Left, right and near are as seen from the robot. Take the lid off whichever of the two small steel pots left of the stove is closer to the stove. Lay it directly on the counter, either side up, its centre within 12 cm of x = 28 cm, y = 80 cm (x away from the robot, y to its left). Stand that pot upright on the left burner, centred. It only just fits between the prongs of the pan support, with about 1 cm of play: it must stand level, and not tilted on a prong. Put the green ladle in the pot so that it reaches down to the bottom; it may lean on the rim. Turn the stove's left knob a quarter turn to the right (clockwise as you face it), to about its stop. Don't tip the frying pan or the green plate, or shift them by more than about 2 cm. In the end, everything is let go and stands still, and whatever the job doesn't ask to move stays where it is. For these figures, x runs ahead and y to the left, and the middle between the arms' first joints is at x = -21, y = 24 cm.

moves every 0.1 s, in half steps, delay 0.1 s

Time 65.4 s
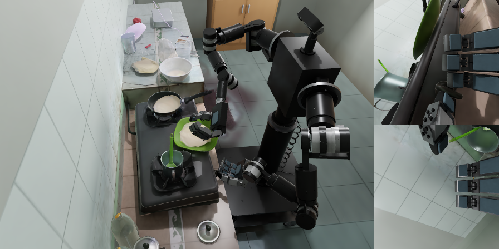C547 R506728466404471498493517598046e533698588 L542813453403481514502553584005e627770383

L498500500462500496500
L498500500462500494500e455510566
L498498502462500494500
L496498500462500496500
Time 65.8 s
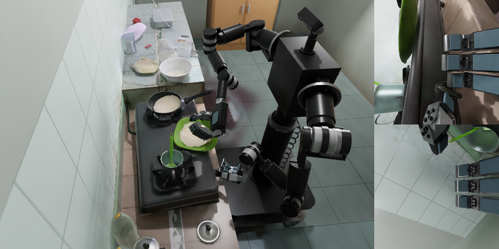C547 R506728466404471498493517598046e533698588 L542814453402490519505575566005e619773398

L496496502462500496500
L500496502462500496500
L498496502462500496500
L498496500462500496500
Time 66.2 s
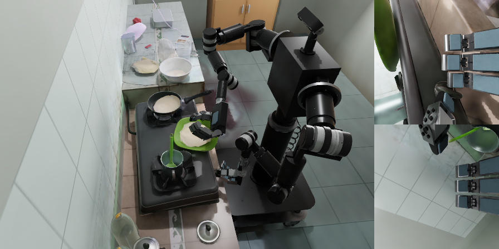C547 R506728466404471498493517598046e533698588 L542814452402499520508591541005e611772412

L498496500462500496500
L498496502462500496500
L498496502462500496500
L498496498462500496500
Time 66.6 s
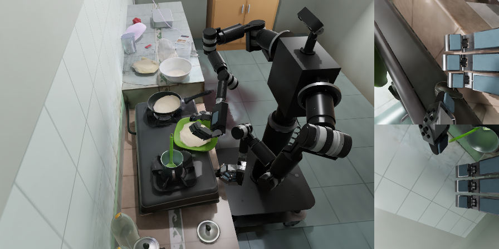C547 R506728466404471498493517598046e533698588 L542814452402509520512598513005e606769425

L498496500462500496500
L498496500460500496500
L498494500460500496500
L498494500462500496500
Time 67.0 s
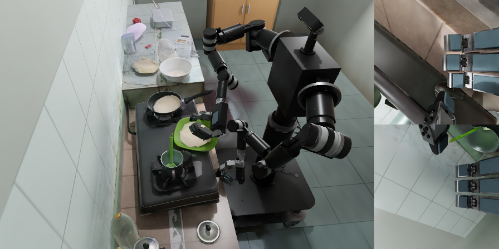C547 R506728466404471498493517598046e533698588 L542814451403519516516597484005e602763438

L498494500462500496500
L498494502464500496500
L496494502478500500500
L496494504
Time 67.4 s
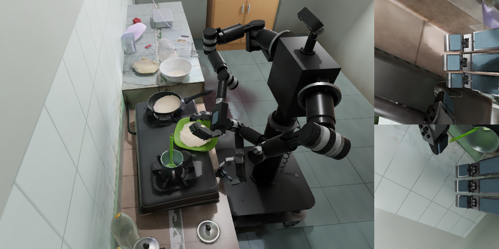C547 R506728466404471498493517598046e533698588 L543814451404526511520590461005e599755450

L498496500
L496496500
L498496500
hold
hold
